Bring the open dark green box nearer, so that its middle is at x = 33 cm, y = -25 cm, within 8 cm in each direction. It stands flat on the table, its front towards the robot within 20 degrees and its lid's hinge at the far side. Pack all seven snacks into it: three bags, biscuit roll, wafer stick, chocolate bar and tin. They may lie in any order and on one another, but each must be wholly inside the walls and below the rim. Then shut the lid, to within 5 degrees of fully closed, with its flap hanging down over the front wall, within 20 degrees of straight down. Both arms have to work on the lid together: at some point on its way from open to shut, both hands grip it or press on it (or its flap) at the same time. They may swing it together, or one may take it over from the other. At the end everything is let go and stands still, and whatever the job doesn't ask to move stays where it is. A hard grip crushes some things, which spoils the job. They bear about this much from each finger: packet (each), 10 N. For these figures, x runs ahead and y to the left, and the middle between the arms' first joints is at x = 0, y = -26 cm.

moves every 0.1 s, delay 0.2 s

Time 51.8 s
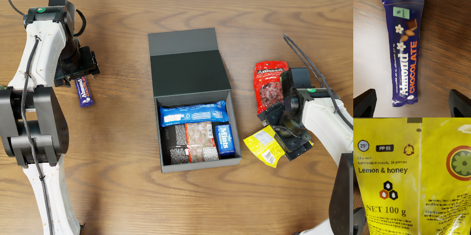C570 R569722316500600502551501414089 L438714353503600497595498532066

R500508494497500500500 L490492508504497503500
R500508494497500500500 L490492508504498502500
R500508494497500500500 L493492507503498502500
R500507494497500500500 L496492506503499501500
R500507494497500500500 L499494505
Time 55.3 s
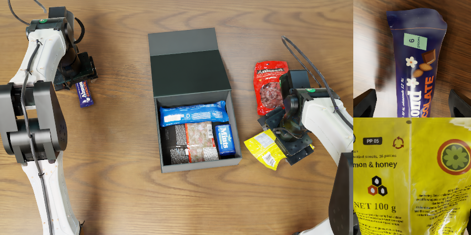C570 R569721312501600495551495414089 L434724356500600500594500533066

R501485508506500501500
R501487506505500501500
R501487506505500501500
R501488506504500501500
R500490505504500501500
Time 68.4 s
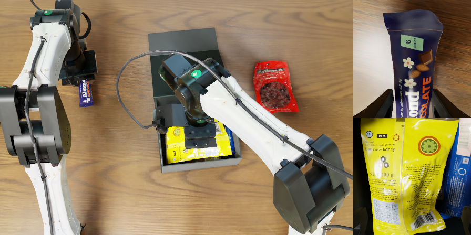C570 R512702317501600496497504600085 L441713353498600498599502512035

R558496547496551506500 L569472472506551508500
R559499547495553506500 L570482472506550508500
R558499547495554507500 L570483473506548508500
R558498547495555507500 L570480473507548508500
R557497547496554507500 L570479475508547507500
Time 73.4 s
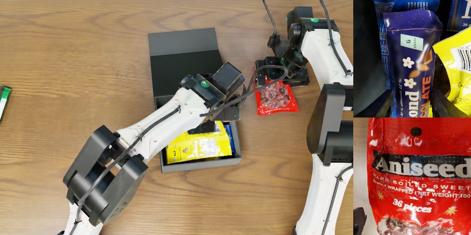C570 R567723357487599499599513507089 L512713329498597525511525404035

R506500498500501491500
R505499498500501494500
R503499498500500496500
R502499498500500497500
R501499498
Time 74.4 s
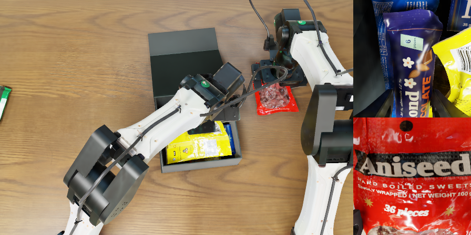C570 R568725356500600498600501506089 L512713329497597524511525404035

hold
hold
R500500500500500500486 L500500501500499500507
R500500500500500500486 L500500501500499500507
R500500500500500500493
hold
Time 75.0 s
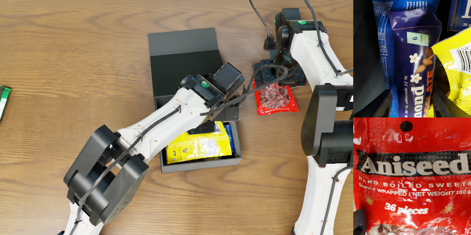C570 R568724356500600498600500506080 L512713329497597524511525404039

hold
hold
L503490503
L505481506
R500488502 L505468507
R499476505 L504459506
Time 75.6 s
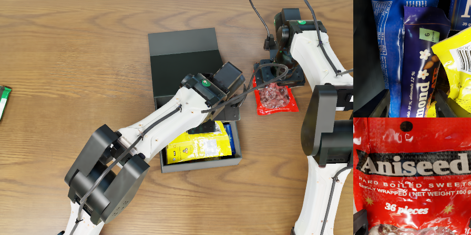C570 R568724356500600498600500506077 L512712329496597524511524403041

R497456504 L497460504501498499500
R494442506504500500500 L490463504502497498500
R489441500505500500500 L468476504501491497500
R485443498506500500500 L449482505500485496500
R481456494505491500500 L430485502499480495500
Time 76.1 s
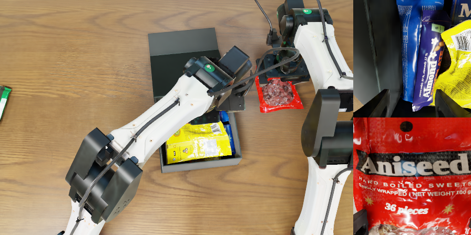C570 R567713354500600495600500506077 L512701330495597522512523403041

R480468491504483500500 L424488501499478493500
R469480481502469501500 L422492499499477493505
R459487468500457500500 L423494497498477493505
R450491460499448500500 L425496496498478492505
R446493460500444500500 L427496497498478492500
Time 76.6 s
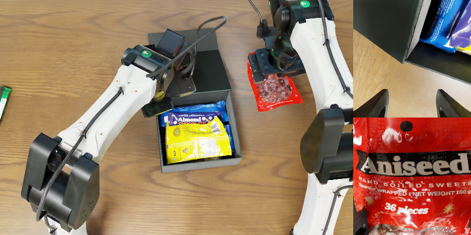C570 R557699349500600499597500524077 L481699333491598518539521410044

R446493460500443500500 L427496497498479492500
R447494460500443500500 L428497496498480492500
R448495461500443500500 L428498495498481493500
R449495462500444501500 L429498494498481493500
R455496466500449501500 L430498496498481493505
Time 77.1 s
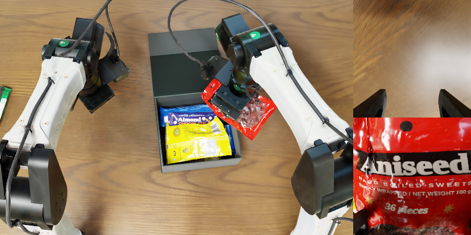C570 R532696330500600498558501582077 L446699335491599512569515429048

R460497470500454500500 L429499501498481493505
R472503478500464500500 L429501504498481493500
R480508484500472500500 L429503504498481493500
R490513491499483500500 L430502505499481493500
R495516495499490500500 L430501505499481493500
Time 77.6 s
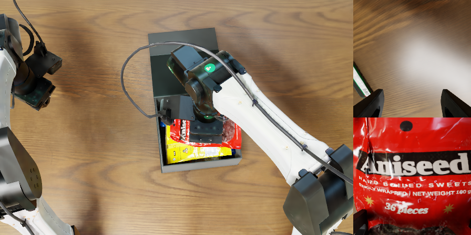C570 R513695316500600499502501600077 L412700334493600504589508455052

R499511498499495500500 L438505505500482494505
R500506498499497499500 L446509506500483495505
L467521505501489496500
L482531505502494496500
L496529503502497496500
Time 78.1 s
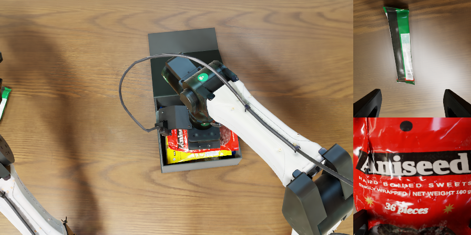C570 R512699314501600499493501600077 L383703335498600499598502479056

L504527498500499495500
L506519496499499495500
L506511496499499496500
L505507496500499496500
L505506496500499496500
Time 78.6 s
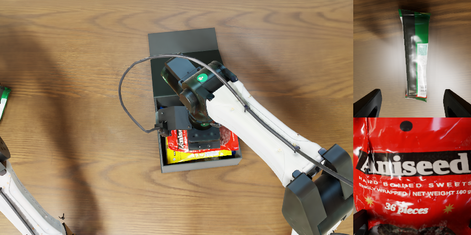C570 R512699314501600499491501600077 L379711337498600500598502482056

L505506497500499496500
L505505497500499497500
L503504498500499497500
L502502498
hold
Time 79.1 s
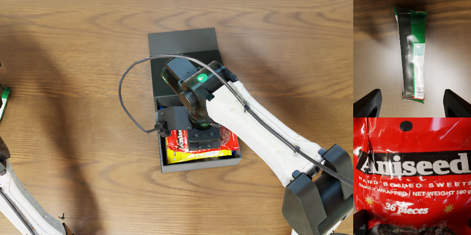C570 R512699314501600499491501600077 L380712336499600499598500482056

hold
hold
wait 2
R500514500 L499509501500499500500
R500527498 L498519502500497500500
R503539494 L498527502
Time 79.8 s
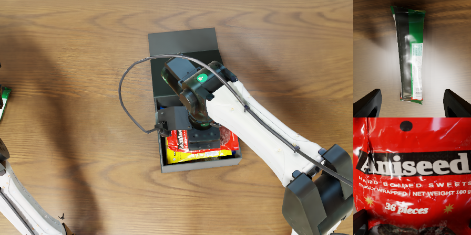C570 R512699314500600500491500600077 L380713336501600500599499483056

R507545490497500498500 L500532500
R506538492497500498500 L501528499
R505531493497500498500 L501521499
R502524496 L501512500
R502523498 L500506500
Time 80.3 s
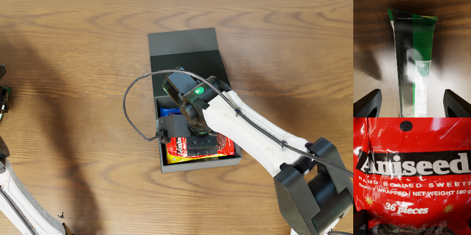C570 R511712314499600501490499600077 L380723336501600500599499485056

R503522496497500498500 L500504501
R505521494496500497500 L500503501
R506518493496500497500 L500503501
R506517493496500497500 L500503501
R506517493496501497500 L500503501
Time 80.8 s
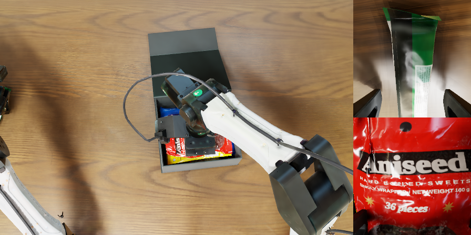C570 R510714315498600502490498600077 L380724336501600500599499486056

R506517493496501497500
R506514493496500497500
R506512493496500498500
R505512493496500498500
R506512493496501498500
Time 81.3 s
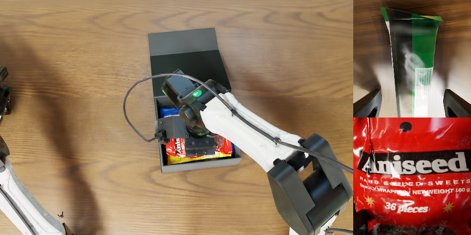C570 R510715315498600502490498600077 L380725336502600499599498486056

R506507493497501498500
R505502493497500498500
R505502494497500498508 L500499501500500500470
R504503495497500498508 L500499501500500500470
R504502495497500498505 L500500500500500500485
R503502497
R502500498
R502500498
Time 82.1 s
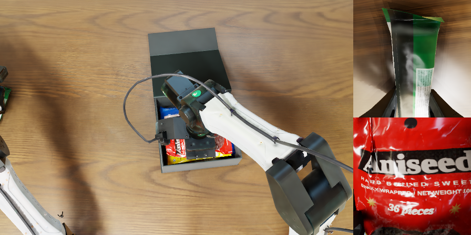C570 R511716314500600500490500600085 L380725336501600500599499486028

R499491502 L500488502
R496482505 L499477504
R493468509 L511468505502505501500
R492458511503501502500 L523465505503509502500
R493454512503501503500 L546458500503516502500
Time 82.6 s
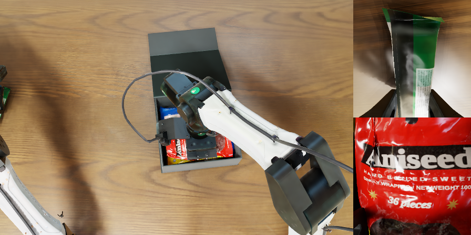C570 R512713313502600497490503599085 L380723336502600498599497486028

R494454512504500503500 L564445499505522503500
R498465514501507506500 L572439499506525503500
R502477515499513509500 L573441496506526503500
R511488520494525514493 L575455493505526502500
R517493524490535518493 L578467492503526502500
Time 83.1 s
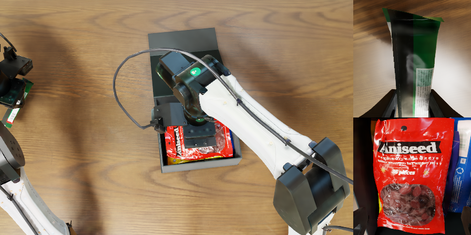C570 R510698316501600497492503600085 L401710336502600499594498465028

R520494528487542521491 L581476491503526502500
R518494529485545524495 L582482491503525502500
R515493529485547525492 L580483490504524502500
R514492531485548527494 L578484491504523502500
R514491531484548527492 L577484492505522502500
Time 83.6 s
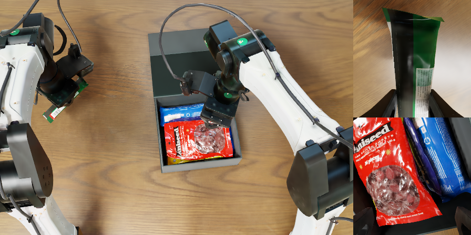C570 R521697327477597488536520591072 L436702334501600500575499434028

R515493529482548527495 L577484492505521502500
R516495528481548527492 L577484492505521502500
R517496526480548527494 L576482495506520502500
R518495525479548528492 L577483499506520502500
R519495524478548529495 L576489499504520503500
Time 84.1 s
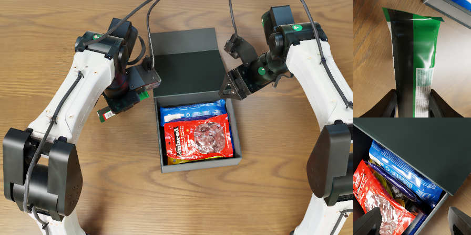C570 R532696343444583501571548551059 L471699331501600501548501412028

R516496521478547528493 L571493498503519503500
R513495517478546528495 L567492499504518503500
R505501512474542529500 L554495501505515502500
R500504508472538531500 L543500502505513502500
R495510504471533530500 L523506502503508503500
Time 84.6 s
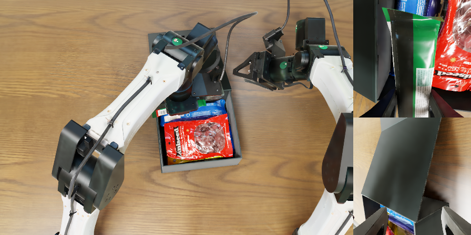C570 R541701355429567524569572502049 L501697329501600502523502403028

R493516500471529528500 L509510503503505503500
R491516498475523523500 L501505503503503502500
R490518498477517519500 L499500502503502502500
R487517500483511513500 L497499499502502503500
R482514502488506508500 L497499499502502502500
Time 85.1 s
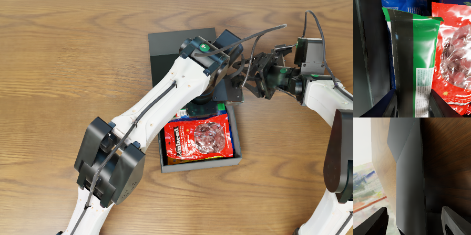C570 R541709359424550542533585459048 L513701329502600504514504401028

R480512503492503505500 L497499499502502502500
R482511506495502502500 L497499499502502502500
R485510508497503501500 L498497500502502502500
R487507511 L499496500502502501500
R493501510 L500495500
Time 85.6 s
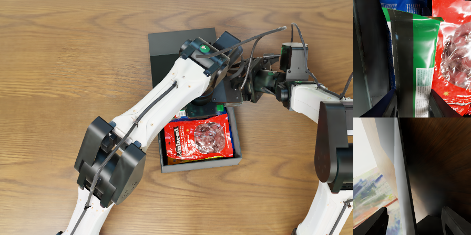C570 R534716359422548540523581447048 L512702329500600504514504401028

R497498508 L500496500
R500494509 L500496500
R501494509503501500500 L500496500
R500494508503501500500 L501495500
R500493508503501500500 L501496500
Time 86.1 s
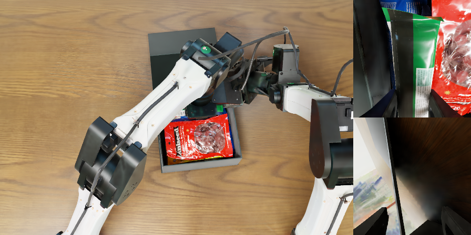C570 R531718360422549539522580444048 L512702329499600505512505401028

R500495506 L501496500
R500496504 L501496500
R500498502 L501496500
L500498500
hold
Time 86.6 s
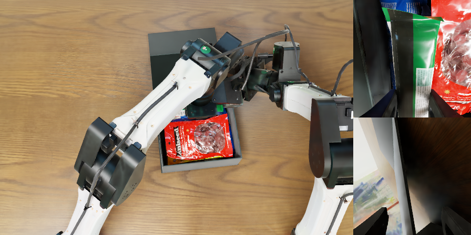C570 R531717362423548541522581446048 L512701329499600505512505401028

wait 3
L500512500
L499524499
L497530497
L496530497
L499523499
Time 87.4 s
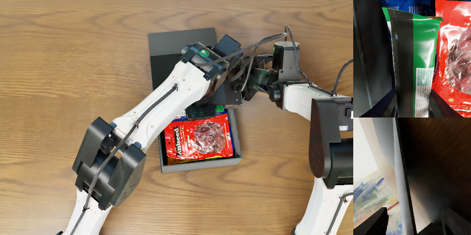C570 R531717362423548541522581446048 L513705329501600507512507401028

L500520501
L499516500
L498514499
L498513498498500502500
L498512498
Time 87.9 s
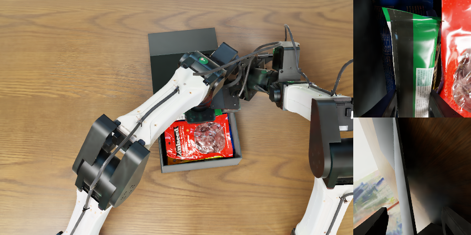C570 R531717362423548541522581446048 L513710330501600508512508401028

L498511498497500502500
L498510499498500502500
L499509499
L498509499
L499509499
L499508499
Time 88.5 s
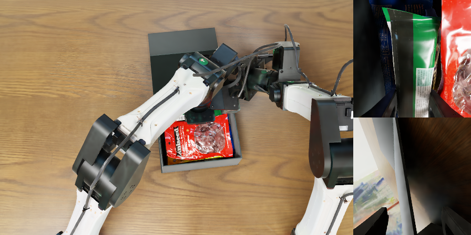C570 R531717362423548541522581446048 L513711330501600508512507401028

L499505500
hold
hold
hold
hold
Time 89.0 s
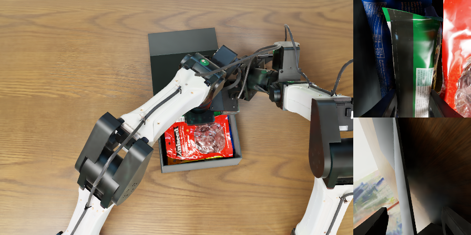C570 R531717362423548541522581446048 L512713329500600506512506401028

hold
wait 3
L500500500500500500508
L500500500500500500508
L500500500500500500505
hold
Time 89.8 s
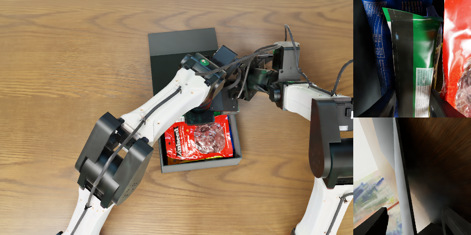C570 R531717362423548541522581446048 L512713329500600506512506401033

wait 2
L502491503
L505483506
L506468507
L506457508
L503456507502499497500
